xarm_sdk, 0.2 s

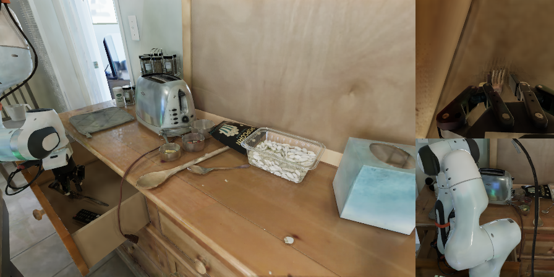R 273 212 -229, -1 0 -100, 84 54 -1, 36. Camera 282 -590 339, 57 66 -48, 75 -66 -1
arm.set_servo_cartesian([273.0, 212.2, -229.0, -179.4, -0.1, 122.9])
arm.set_gripper_position(346)

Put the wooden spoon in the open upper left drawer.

arm.set_servo_cartesian([270.6, 218.4, -191.5, -179.6, -0.4, 121.8])
arm.set_gripper_position(344)
